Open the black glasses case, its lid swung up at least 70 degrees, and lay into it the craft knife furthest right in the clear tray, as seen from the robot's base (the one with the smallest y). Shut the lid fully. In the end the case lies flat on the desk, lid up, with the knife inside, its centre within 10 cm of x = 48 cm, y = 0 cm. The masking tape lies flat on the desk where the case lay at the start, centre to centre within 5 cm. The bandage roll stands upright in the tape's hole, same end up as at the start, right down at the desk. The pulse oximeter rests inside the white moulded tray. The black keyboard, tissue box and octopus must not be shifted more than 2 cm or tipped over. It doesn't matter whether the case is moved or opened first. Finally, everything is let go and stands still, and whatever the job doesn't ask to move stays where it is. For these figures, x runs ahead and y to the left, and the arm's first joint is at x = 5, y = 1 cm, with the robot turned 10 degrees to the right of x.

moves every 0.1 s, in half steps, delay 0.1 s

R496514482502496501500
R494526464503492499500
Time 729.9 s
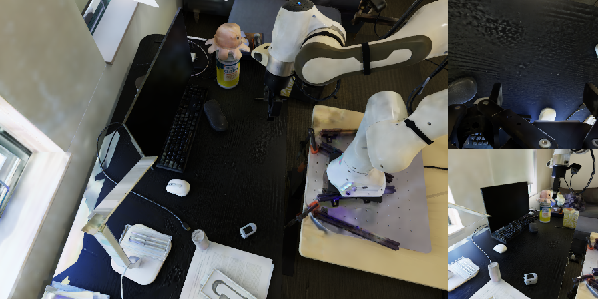C563 R537697384493598483502484401088e653605356

R489542441504486499495
R483554424506484500495
R480556419506484502500
R480558414506484502500
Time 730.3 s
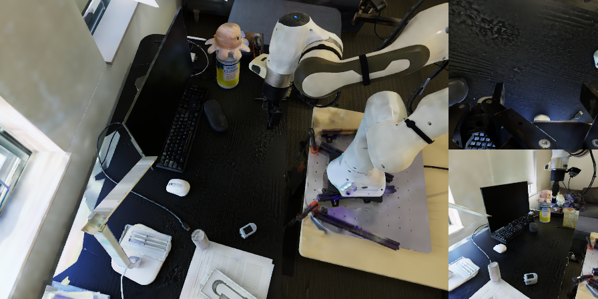C563 R536702377495599486509486401083e652605356

R480558412504486501500
R479558410504486501500
R484540433502492501500
R482542432502492501494
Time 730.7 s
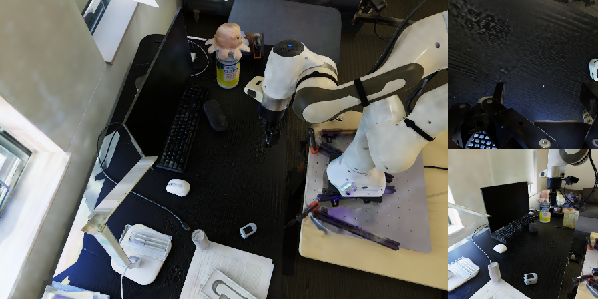C563 R534711366497599489518490402083e648603357

R481544429502490501494
R480552419502488501494
R484540433502492501500
R485544429502492501500
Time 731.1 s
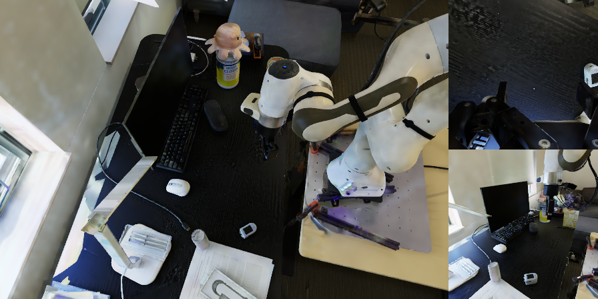C563 R533717358498600491525492404077e643602358

R484546426502492501500
R483552417502490501500
R486542433500492500500
R485544429501492498483
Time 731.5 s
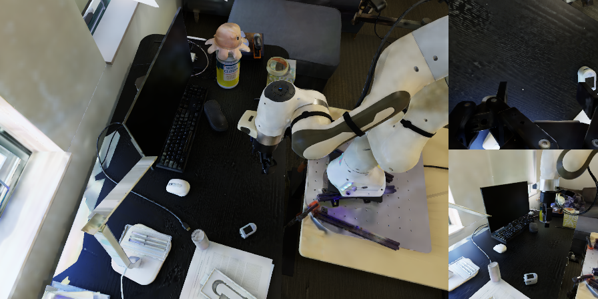C563 R531724349498600493532494405077e637600358

R484548426502490501483
R481552417502490501484
R483540430502492501500
R483542428501492498500
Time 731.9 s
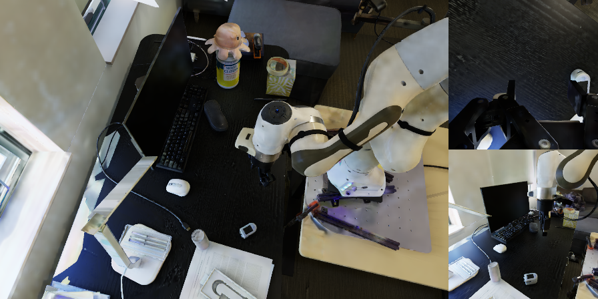C563 R530732339499600496539497408060e627599356

R478544424503492499500
R475550415503490499500
R478538431502492501500
R478546431503490499500
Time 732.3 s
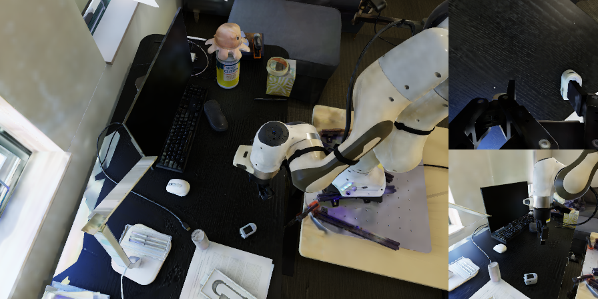C563 R529737331500600497544498410060e619598354

R476550430504490499500
R474556423504488499500
R478544437504490499500
R479550435502494501500
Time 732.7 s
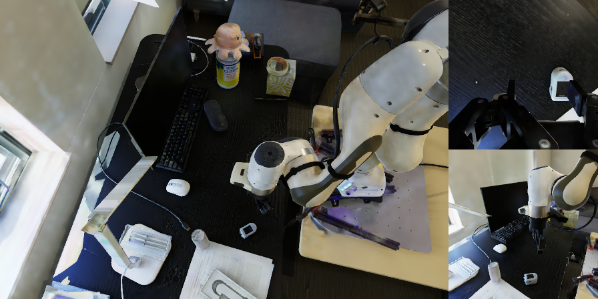C563 R527744322500600499549499413060e609599351

R477550439
R479550439
R480548442
R484534456
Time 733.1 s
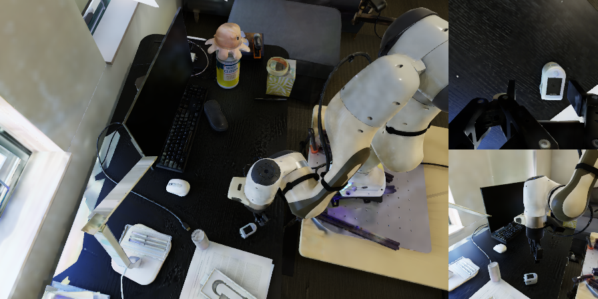C563 R526751315501600500551499414060e599602348

R484528462
R484524467
R486520467
R488518468
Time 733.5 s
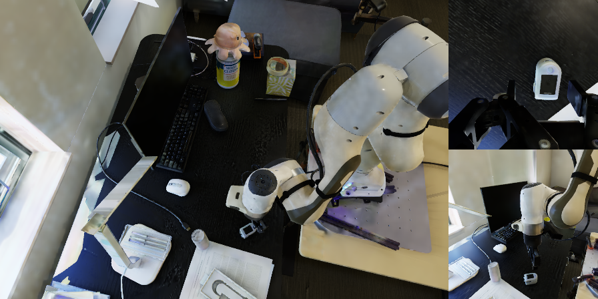C563 R525756311501600500551499414060e593604346

R489518471
R489516473
R488516474
R488516474
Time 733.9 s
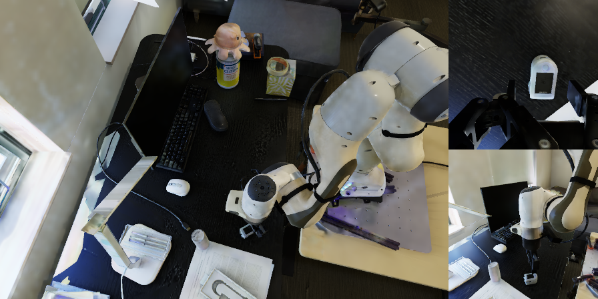C563 R524759308501600500551499414060e589605345

R488512479
R489506483
R490502488
R491500490
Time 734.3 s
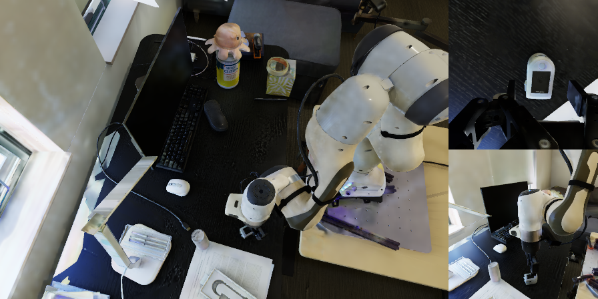C563 R524760306501600499551499414060e588606344

R491500490
R493500491
R492500493
R495500496
